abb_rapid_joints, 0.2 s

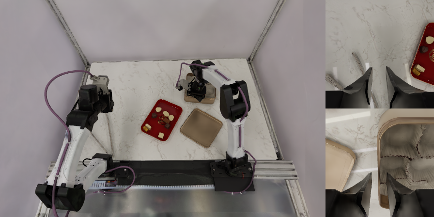R joints 18 124 101 -64 -7 -64, 398 -179 55, 2 16 -99, 99 -12 0, 24. L joints -6 50 53 -39 0 0, 265 277 231, 80 -8 -59, -10 -99 0, 23. Camera -190 -5 945, 50 4 -86, 0 -100 -4
T_ROB_R: MoveAbsJ [17.7,123.9,101.0,-63.6,-7.3,-63.9], vmax, fine, tool0;
T_ROB_R: g_MoveTo 24.4;
T_ROB_L: MoveAbsJ [-5.7,50.1,53.3,-39.3,-0.5,0.2], vmax, fine, tool0;
T_ROB_L: g_MoveTo 22.9;

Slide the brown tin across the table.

T_ROB_R: MoveAbsJ [17.7,123.9,101.0,-63.6,-7.2,-63.9], vmax, fine, tool0;
T_ROB_R: g_MoveTo 20.8;
T_ROB_L: g_MoveTo 23.5;
